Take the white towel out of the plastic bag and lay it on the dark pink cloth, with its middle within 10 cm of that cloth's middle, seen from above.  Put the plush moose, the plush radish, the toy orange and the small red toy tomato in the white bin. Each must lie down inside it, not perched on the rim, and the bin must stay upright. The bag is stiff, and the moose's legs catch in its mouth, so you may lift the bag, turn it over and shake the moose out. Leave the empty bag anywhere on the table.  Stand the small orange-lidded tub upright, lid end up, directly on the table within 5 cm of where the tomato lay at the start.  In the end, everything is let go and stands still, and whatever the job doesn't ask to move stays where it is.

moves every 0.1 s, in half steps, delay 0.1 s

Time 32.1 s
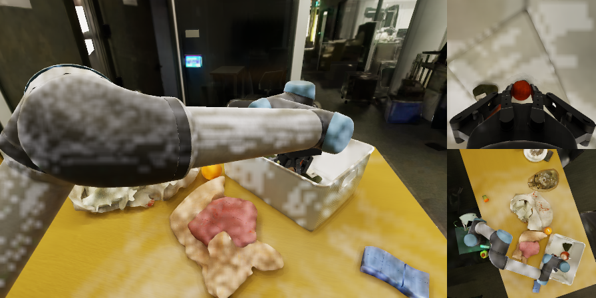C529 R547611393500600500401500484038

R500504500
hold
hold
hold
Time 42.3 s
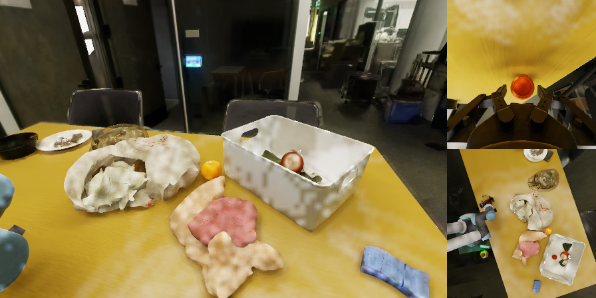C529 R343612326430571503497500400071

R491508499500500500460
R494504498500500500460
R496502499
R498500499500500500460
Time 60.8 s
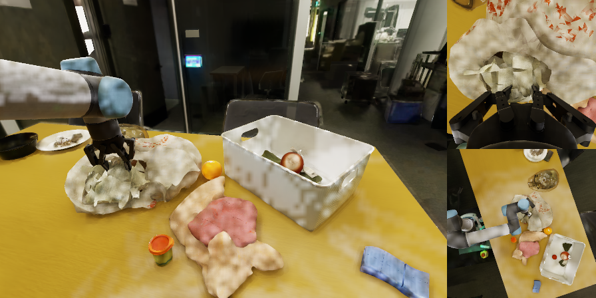C529 R420591387506600500598494518039

R514444490
R511442491
R510442490
R510444490
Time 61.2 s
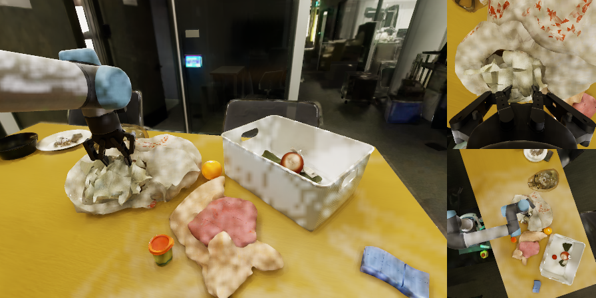C529 R421585385506600500598494518039

R508444489
R508444489
R506444487
R506444487
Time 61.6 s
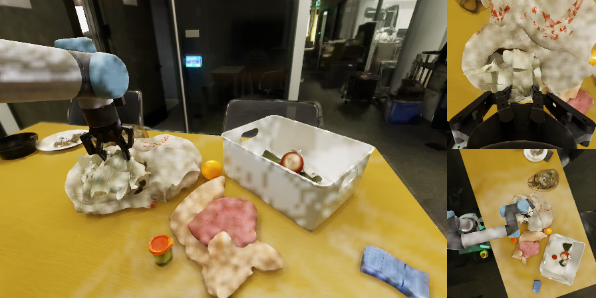C529 R422580384506600500598494518039

R505442486
R505442486
R504444488
R503456492
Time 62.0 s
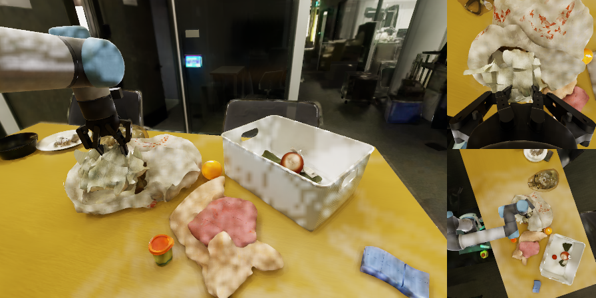C529 R423575382506600500598494518039

R503466495
R503476500
R503482500
R502486501
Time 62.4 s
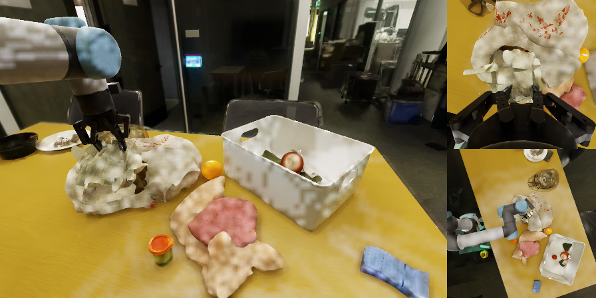C529 R423572381506600500598494518039

R502488501
R502490501
R502492501
R502496501
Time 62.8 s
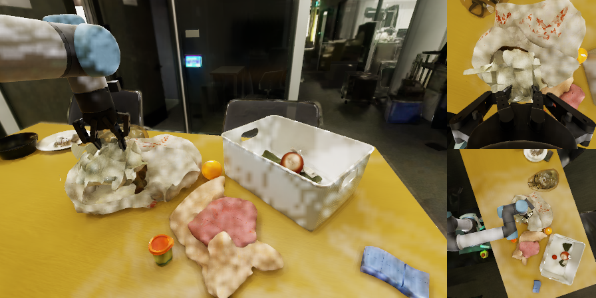C529 R423571381506600501598494518039

hold
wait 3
R523496499500506500490
R582478494500518500490
R659456482500536500490
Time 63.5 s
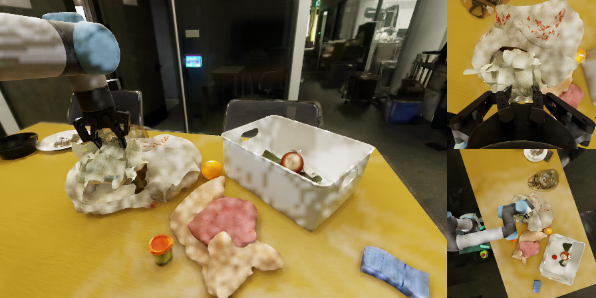C529 R425570381507600501598493517039

R725436465500552500490
R694446468500544500490
R701444453500546500490
R664456454500538500490
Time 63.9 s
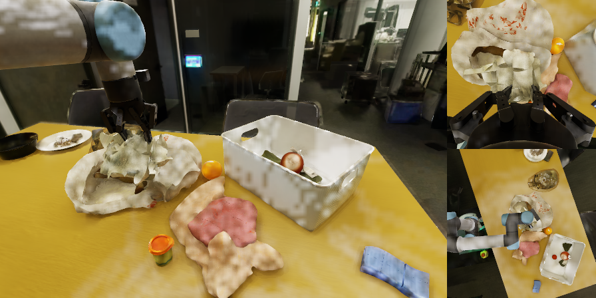C529 R448563378507600501600493498039

R619470463499528502490
R574482474497518500490
R539492486497510500490
R519498494
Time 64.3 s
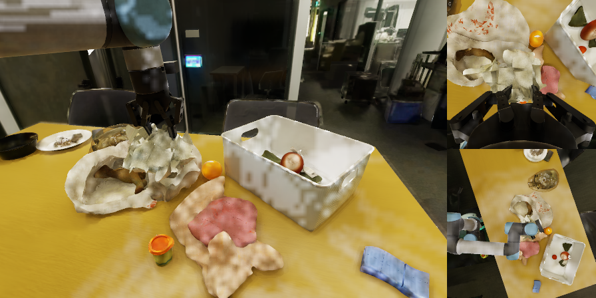C529 R462559374507600500599493487038

R510500497
R504502498
hold
hold
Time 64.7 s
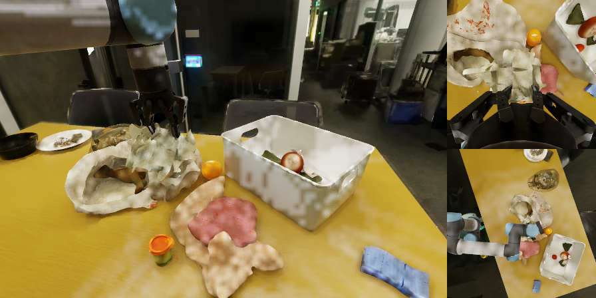C529 R463559373507600499599493486038

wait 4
R522512493502506501490
R580540470500518500490
R648576435500536500490
R706608398500552500490
R675594408500544500490
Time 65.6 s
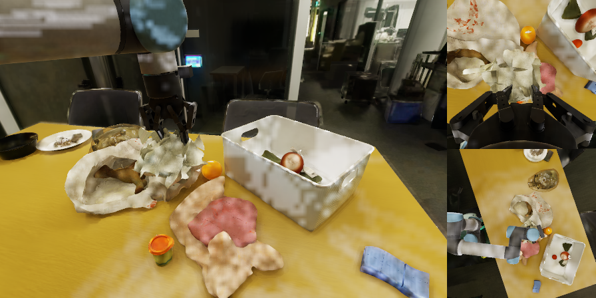C529 R474564369507600498597493477038

R676598392500546500490
R641580404500538500490
R601558426500528500490
R564538450500518500490
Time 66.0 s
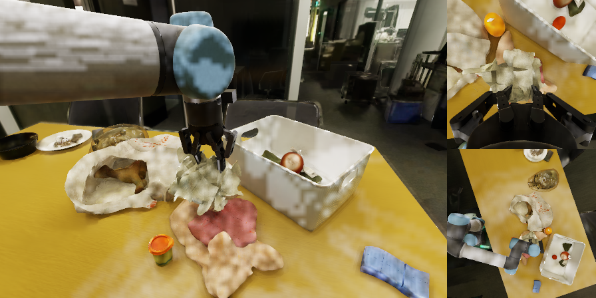C529 R494575357506600497591493460038

R535522471500510500490
R516512484
R507508493
R502504497
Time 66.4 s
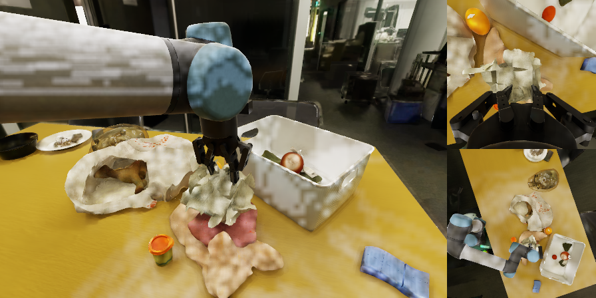C529 R498577354506600497590493456038

hold
hold
hold
hold
R500500500500500500518
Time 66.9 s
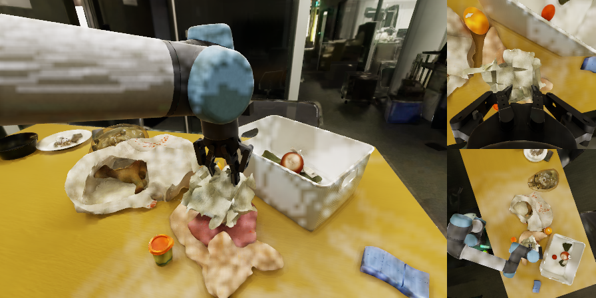C529 R499578353506600497589493456038

R500500500500500500518
R500500500500500500518
R500500500500500500518
R500500500500500500515
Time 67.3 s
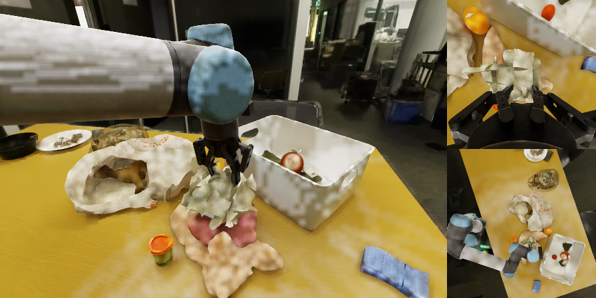C529 R499578353506600497589493456055

hold
hold
hold
hold
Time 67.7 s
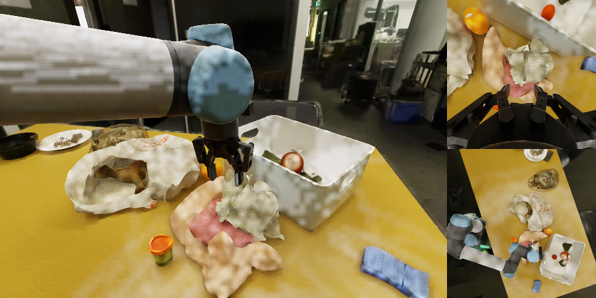C529 R499578353506600497589493456056

hold
hold
hold
hold
